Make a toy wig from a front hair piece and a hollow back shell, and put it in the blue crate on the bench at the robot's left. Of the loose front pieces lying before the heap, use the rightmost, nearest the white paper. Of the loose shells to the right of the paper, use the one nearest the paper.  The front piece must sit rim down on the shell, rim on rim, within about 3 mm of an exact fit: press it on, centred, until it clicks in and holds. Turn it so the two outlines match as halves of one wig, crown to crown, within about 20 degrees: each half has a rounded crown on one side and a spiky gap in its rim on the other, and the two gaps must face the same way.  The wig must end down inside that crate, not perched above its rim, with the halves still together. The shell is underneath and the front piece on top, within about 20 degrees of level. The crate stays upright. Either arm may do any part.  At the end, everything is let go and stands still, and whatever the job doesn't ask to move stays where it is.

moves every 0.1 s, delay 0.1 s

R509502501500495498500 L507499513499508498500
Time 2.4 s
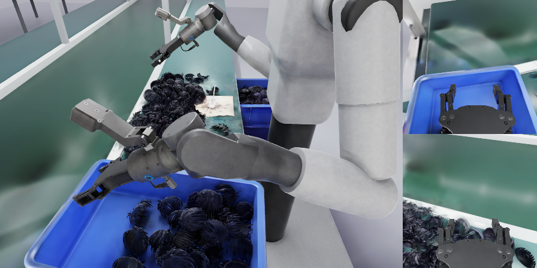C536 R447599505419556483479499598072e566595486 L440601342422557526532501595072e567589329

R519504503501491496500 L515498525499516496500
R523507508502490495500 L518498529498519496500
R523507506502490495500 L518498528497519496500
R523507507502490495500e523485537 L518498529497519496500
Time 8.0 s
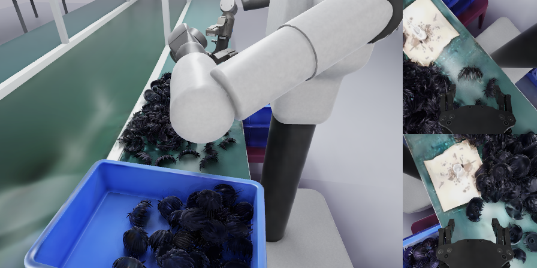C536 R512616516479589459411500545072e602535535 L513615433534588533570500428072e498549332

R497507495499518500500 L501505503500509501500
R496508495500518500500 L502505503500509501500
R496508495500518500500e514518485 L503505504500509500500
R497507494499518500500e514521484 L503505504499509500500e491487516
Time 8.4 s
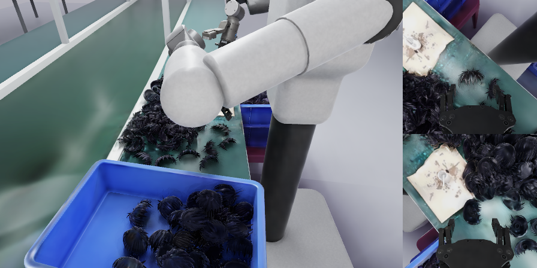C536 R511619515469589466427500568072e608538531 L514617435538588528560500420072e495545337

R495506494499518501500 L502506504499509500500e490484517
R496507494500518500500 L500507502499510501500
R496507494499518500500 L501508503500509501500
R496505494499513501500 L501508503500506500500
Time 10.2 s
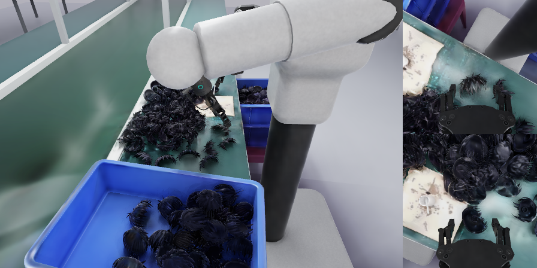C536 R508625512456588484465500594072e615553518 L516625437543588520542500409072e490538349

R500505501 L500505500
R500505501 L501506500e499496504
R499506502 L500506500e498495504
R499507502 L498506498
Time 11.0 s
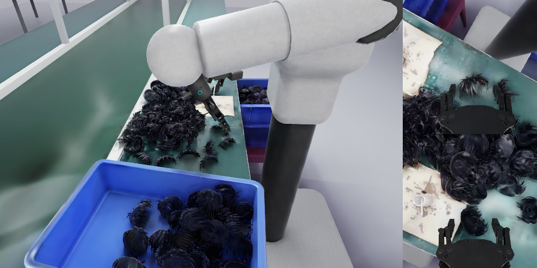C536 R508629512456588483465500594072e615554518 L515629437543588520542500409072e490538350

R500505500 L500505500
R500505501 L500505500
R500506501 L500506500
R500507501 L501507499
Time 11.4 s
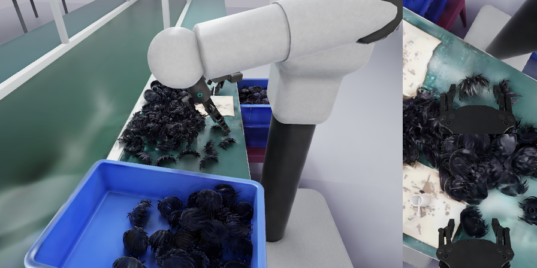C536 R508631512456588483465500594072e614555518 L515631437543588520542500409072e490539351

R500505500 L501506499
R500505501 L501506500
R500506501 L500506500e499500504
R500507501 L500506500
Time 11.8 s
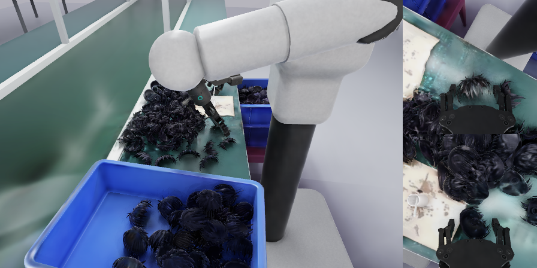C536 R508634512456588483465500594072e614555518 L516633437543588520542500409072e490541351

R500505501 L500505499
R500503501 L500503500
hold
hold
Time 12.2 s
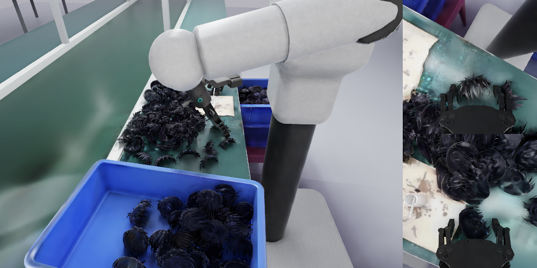C536 R508635512456588483465500594072e614556518 L515635437543588520543500409072e490541352

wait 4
R500500500500500500494 L500500500500500500494
R500500500500500500494 L500500500500500500494
R500500500500500500487 L500500500500500500487
R500500500500500500487 L500500500500500500487
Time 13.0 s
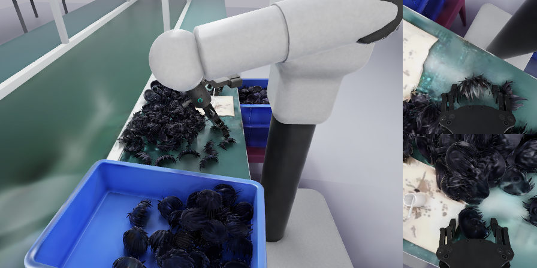C536 R508635512456588484465500594066e614556518 L515635437543588520542500409066e490541352

R500500500500500500487 L500500500500500500487
R500500500500500500487 L500500500500500500487
R500500500500500500487 L500500500500500500494
R500500500500500500494 L500500500500500500494
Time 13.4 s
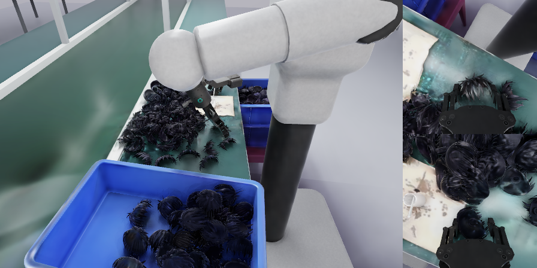C536 R508635512456588484465500594057e614556518 L515635437543588520542500409060e490541352

R500500500500500500494 L500500500500500500494
R500500500500500500494 L500500500500500500504
R500500500500500500504
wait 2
R499485499 L500481500
R499469498 L500463500
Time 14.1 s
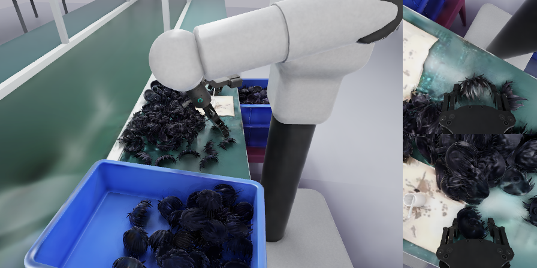C536 R508634512456588484465500594057e614555518 L516634437543588520542499409060e490540351

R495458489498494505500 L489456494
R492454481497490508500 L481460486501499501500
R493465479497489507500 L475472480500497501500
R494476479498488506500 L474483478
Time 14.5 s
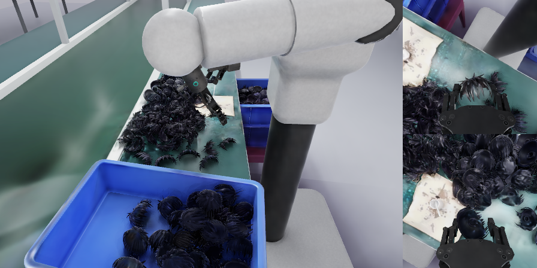C536 R506619507452585477457501590057e616551518 L511619433543588520543499410060e490532345

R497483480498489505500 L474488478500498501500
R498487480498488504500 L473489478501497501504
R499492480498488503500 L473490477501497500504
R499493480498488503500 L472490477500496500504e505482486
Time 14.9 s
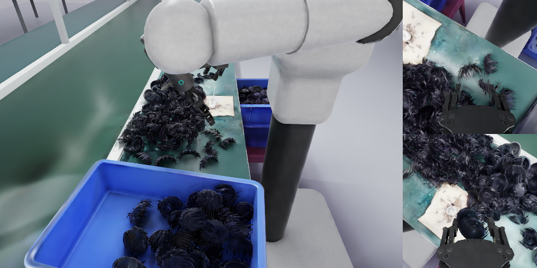C536 R504612498451580466442500582057e616549520 L501615423542588521545500411052e492527338

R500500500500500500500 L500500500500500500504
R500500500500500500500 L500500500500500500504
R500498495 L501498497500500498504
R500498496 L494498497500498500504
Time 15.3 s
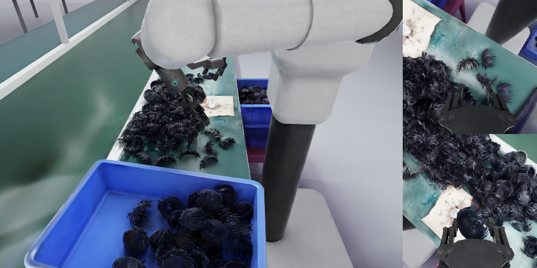C536 R504611496451579462438499578057e615548521 L499613421543588522546500411044e492524336

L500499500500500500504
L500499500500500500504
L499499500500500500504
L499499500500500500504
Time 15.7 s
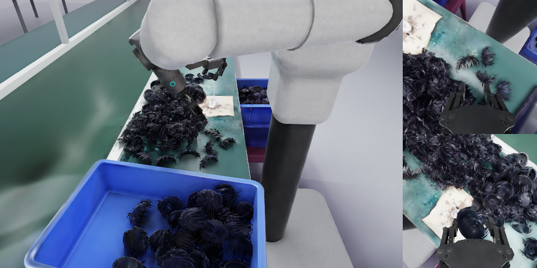C536 R504611495452579462437499578057e614548521 L498613420543588522547499412036e492524335

L500499500500500500504
L500499500500500500504
L500499500500500500504
L500500500500500500504
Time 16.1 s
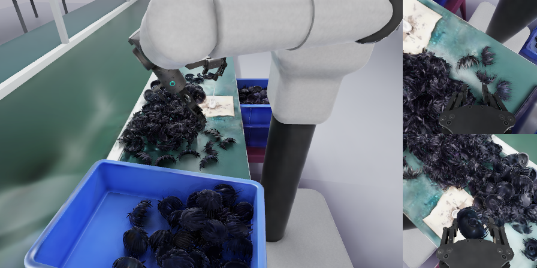C536 R504611495452579461437499578057e614548521 L498613420542588522547499412028e492524335

L500500500500500500504
L500500500500500500504
L500500500500500500504
L500500500500500500504
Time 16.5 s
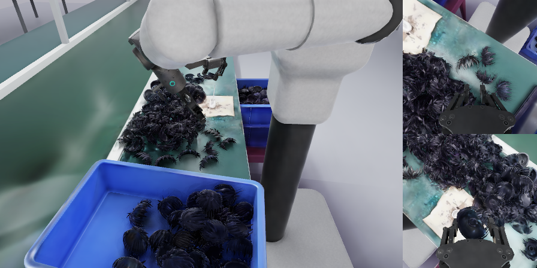C536 R504611495452579461437499578057e614548521 L498613420542588522547499412020e492524335

L500500500500500500504
L500500500500500500504
L500500500500500500504
L500500500500500500504
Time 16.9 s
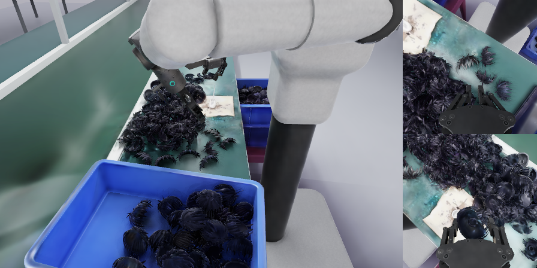C536 R504611495452579461437499578057e614548521 L498613420542588522547499412012e492524335

L500500500500500500504
L500500500500500500504
L500500500500500500504
L500500500500500500504
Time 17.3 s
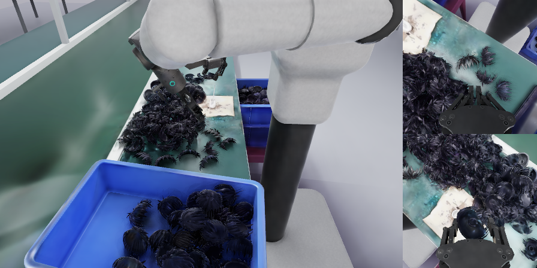C536 R504611495452579461437499578057e614548521 L498613420543588522547499412004e492524335

L500500500500500500504
L500500500500500500504
L500500500500500500504
hold
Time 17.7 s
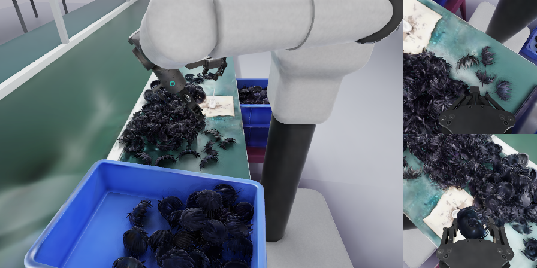C536 R504611495452579461437499578057e614548521 L498613420542588522547499412000e493524334

L503502504500492500540
L507504508500484501540
L510505509501482500540
L511505509501482500540
L510505508500482500529
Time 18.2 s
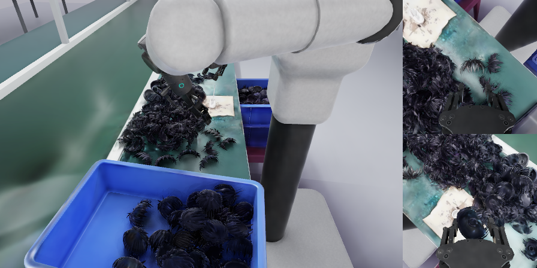C536 R504611495452579461437499578057e614548521 L500615424535588531566500425049e494526331

L511505508500482499515
L510505508500482499500
L510506508500482500500
L510506509500482500500
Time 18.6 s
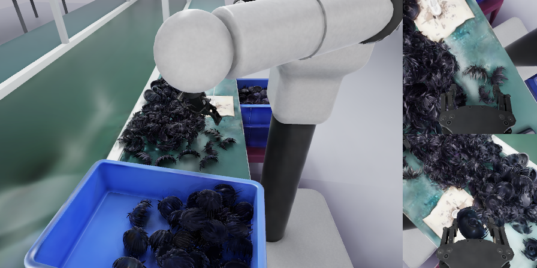C536 R504611495452579461437499578057e614548521 L503617427525588540584500446071e497530326

L511507509500482499500
L508504505500490499500e506519495
L507505503500495500500e505515497
L503507503501495500500
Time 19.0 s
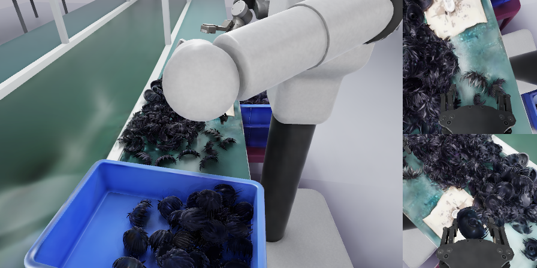C536 R504611495452579461437499578057e614548521 L505619430515589544594501465071e499537324

L505508502501496499500
L502507502500496500500
L503506502500497500500
L503506502500497499500
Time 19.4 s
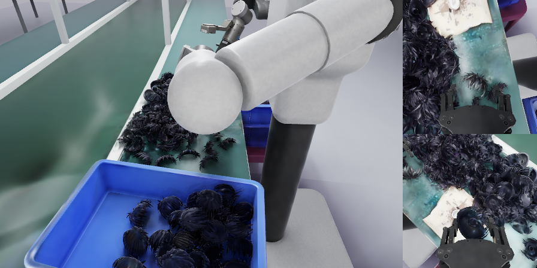C536 R504611495452579461437499578057e614548521 L506622431513588545595501470071e500541324

L503507502500496499500
L501504502
L502502501
hold
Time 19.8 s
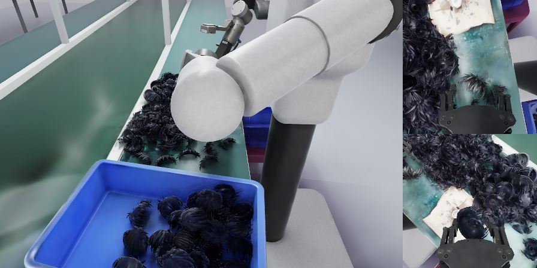C536 R504611495452579461437499578057e614548521 L507624431512588546597500474071e501543324

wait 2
L500503500
L500505501
L500507500
L501506500
L500506500
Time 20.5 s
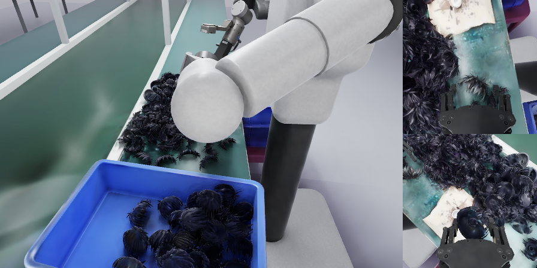C536 R504611495452579461437499578057e614548521 L507626431512588546597500474071e501544324

L500507500
L500508499
L501506499
L500506500
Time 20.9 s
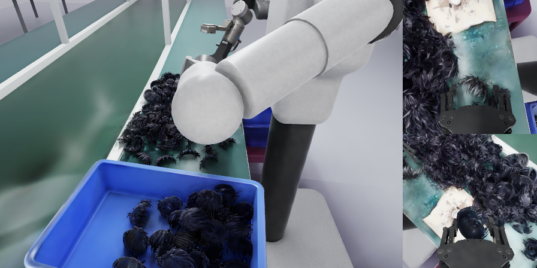C536 R504611495452579461437499578057e614548521 L507628432512588546597500474071e501545325

L500507500
L500508499
L500505499
L500505500
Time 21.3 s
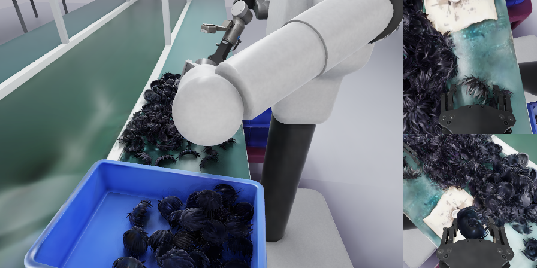C536 R504611495452579461437499578057e614548521 L507630432512588546597500474071e501546325

L500507500
L501508499
L501506499
L500506500
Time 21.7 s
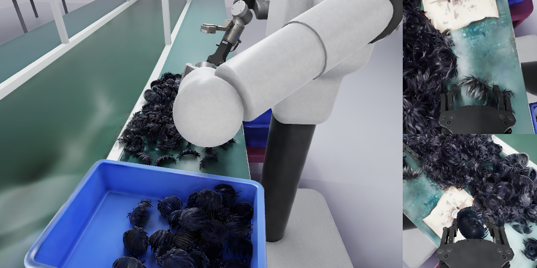C536 R504611495452579461437499578057e614548521 L507632432512588546597500474071e501547325

L500507500
L500508499
L501506499
L500503499
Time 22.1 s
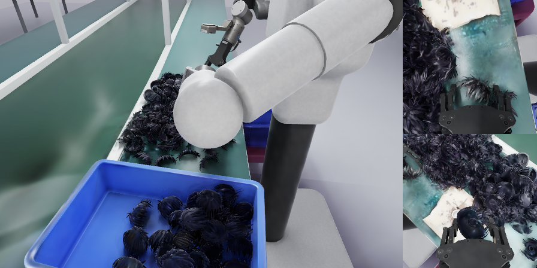C536 R504611495452579461437499578057e614548521 L507634432512588546597500474071e501547326

hold
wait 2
L500501500499501500494
L500500500499501500494
L499500500500500501487
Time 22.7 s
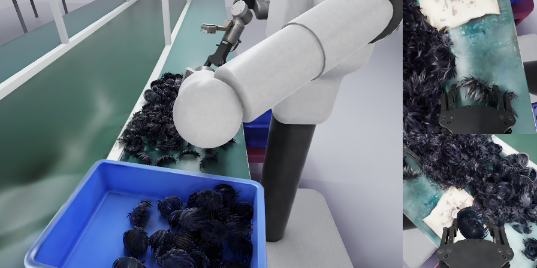C536 R504611495452579461437499578057e614548521 L507635432513588545596500473066e501548326

L500500499500500500487
L502500499500500500487
L501500500500500500487
L501500500500500500494
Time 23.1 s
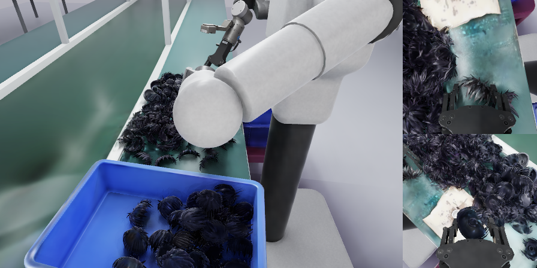C536 R504611495452579461437499578057e614548521 L507635432512588545596501474060e501547326

L500500500500500500494
L500500500500500500494
L500500500500500500504
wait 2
R502499494502494498500 L500485500
R503498487504488496500 L500470500
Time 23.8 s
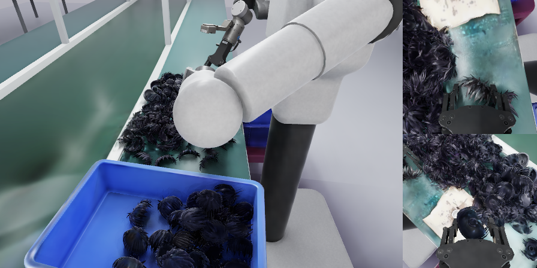C536 R504611494453579461436500577057e614548522 L507634431512588545596500474060e501547326

R502498488503489497500 L497469502
R502498488503489497500 L495470495501505501500
R503498486505487496500 L495468487500509501500
R502498487504489497500 L491474489500507502500
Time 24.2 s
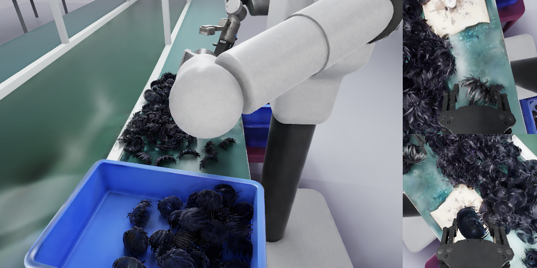C536 R505610489464584458424500565057e606544530 L507622429516588544595499469060e500541323

R503500482504488497500 L491482483500511501500e504482489
R505503476505484497500 L491486474500516500500e506480486
R506506469503482498500 L487488472500515501500
R506509466502483499500 L487490474500515501500
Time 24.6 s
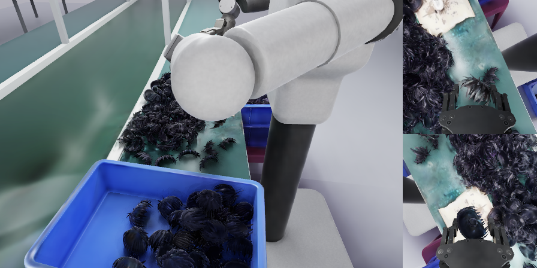C536 R507610481477587457412500548057e595539537 L505615421524588541587499451060e501532319

R505508475501488499500 L491493482500511501500
R506509476501490500500 L493497492500503501500
R506512471500489500500e455476511 L498499498
R509513468500487499500
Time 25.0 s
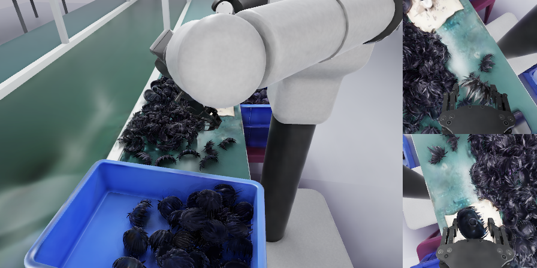C536 R509614469485588455405500531057e579532543 L502612415528588538581500441060e503528317

R510516473501490500500
R513519476502491500500
R515518477501492498500
R514518480500496499500
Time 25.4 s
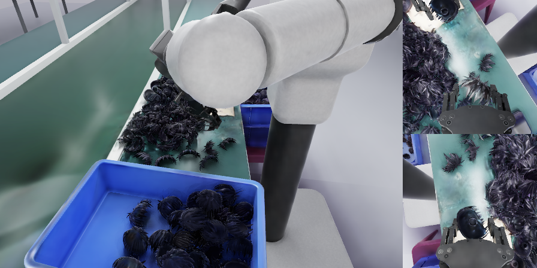C536 R512620457491588454402500518057e553516544 L502612415528588538581500441060e503528316

R513519484
R514517486
R509510491e491510498
R505509496e495510499
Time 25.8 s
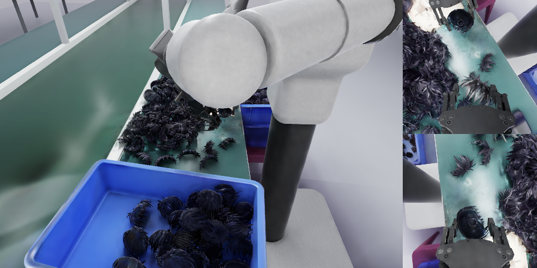C536 R517627451492588454401500516057e541517540 L502612415528588538581500441060e503528316

R502511498
R501511498
R500509499
R500506500
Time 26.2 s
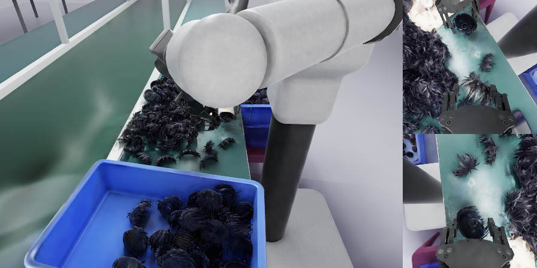C536 R518631449493588453401500516057e538520539 L502612415528588538581500441060e503528316

R499505500
R498506500
R498506500
R499506500
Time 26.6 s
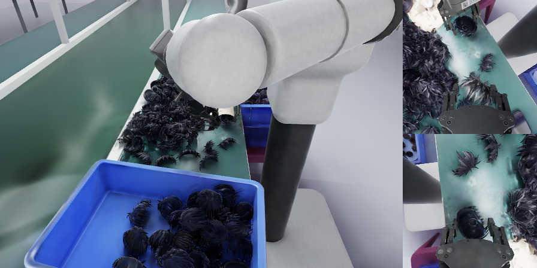C536 R518633449493588453401500516057e536521539 L502612415528588538581500441060e503528316

R499505500
R499503501
R498501500
hold
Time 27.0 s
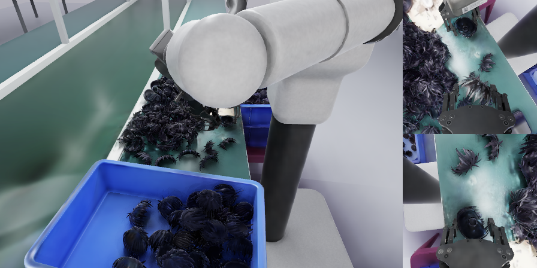C536 R519635449493588453401501516057e535522538 L502612415528588538581500441060e503528316

hold
hold
hold
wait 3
R500500500500500500515
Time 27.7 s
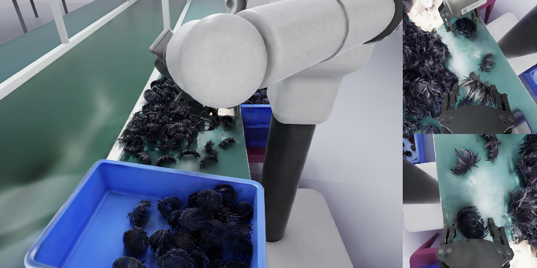C536 R518635449493588453401500516057e535522538 L502612415528588538581500441061e503528316

R500500500500500500515
R500500500500500500511
hold
hold
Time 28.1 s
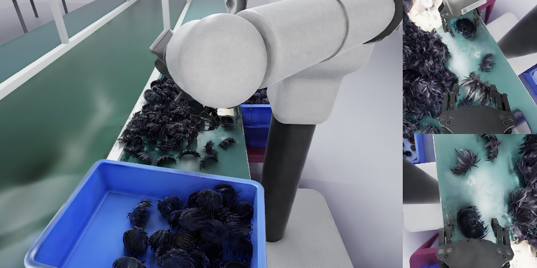C536 R518635449493588453401500516071e535521538 L502612415528588538581500441061e503528316

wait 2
R499485502500495500500
R499470504500491500500
R496469504500491501500
R494474513500494501500
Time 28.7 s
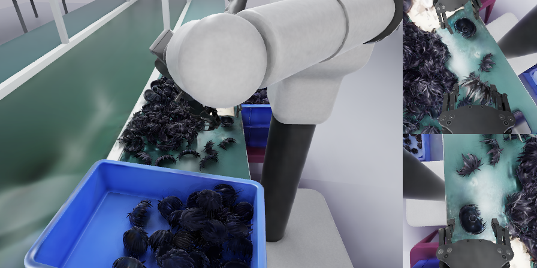C536 R518627450497588453400501508071e540518540 L502612415528588538581500441061e503528316

R492477523500495501500e546500514
R491479523500497501500e547508513
R488483526 L502501507
R488486531499500500500 L504502514
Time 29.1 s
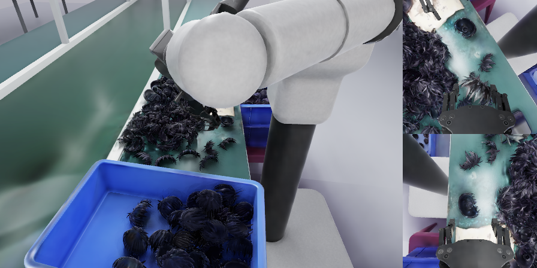C536 R516618459500588453400500500071e555518544 L502612416528588538581500441061e502528317

R487488532 L505502518
R490493519 L502501512
R490493519 L502502511
R491492528 L503502514
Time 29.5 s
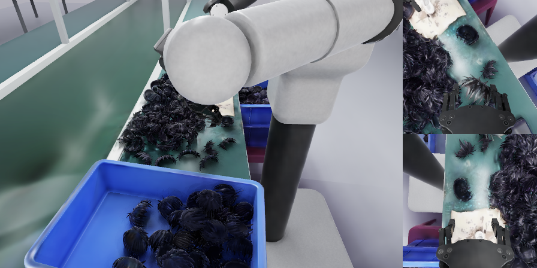C536 R512614469501588452400501500071e571527545 L504613421528588538581500441061e500529321

R486491533 L505502518
R490494522 L503501512
R491494522499501501500 L503502512
R492493529 L503502515
